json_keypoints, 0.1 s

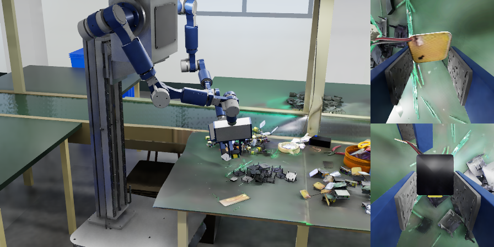R 451 28 97, 0 39 -92, 94 32 14, 38. L 405 94 42, 34 -50 -80, -76 36 -54, 38. Base. Camera 858 -1682 865, -33 88 -34, 94 35 0
{"right": {"points": [451.0, -19.1, 206.9, 424.1, 18.9, 92.6, 478.1, 37.4, 100.6]}, "left": {"points": [364.8, 154.4, 137.3, 383.2, 104.6, 25.9, 427.0, 83.8, 57.4]}, "base": [0.0, 0.0, 0.000]}

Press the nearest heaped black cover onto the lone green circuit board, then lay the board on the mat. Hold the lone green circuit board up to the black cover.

{"right": {"points": [450.7, -18.6, 209.4, 441.9, 24.7, 97.4, 460.6, 31.2, 100.2]}, "left": {"points": [365.4, 152.8, 139.6, 398.8, 95.6, 39.1, 413.8, 88.4, 50.1]}, "base": [-0.2, -0.2, 0.000]}
